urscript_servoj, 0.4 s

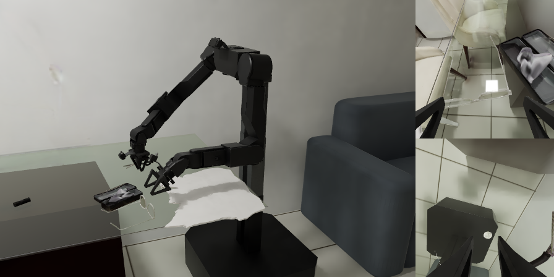R joints -44 14 71 -65 -57 -31 73, 575 -86 23, 0 0 -100, 27 -96 0, 30. L joints 7 -9 0 85 0 -1 -35, 613 273 90, 83 9 -55, 1 -99 -15, 99. Torso joints 20. Base. Camera 921 1633 805, -36 -87 -34, -93 38 0
servoj([-0.7649, 0.2510, 1.2401, -1.1307, -0.9876, -0.5437, 1.2728]) # right
rq_move(178) # right
servoj([0.1191, -0.1486, 0.0032, 1.4862, 0.0017, -0.0098, -0.6187]) # left
rq_move(2) # left
set_torso([0.020])
set_base([0.000, 0.000, 0.0000])

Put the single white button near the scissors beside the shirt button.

servoj([-0.7654, 0.2509, 1.2509, -1.1033, -1.0225, -0.5330, 1.2403]) # right
rq_move(176) # right
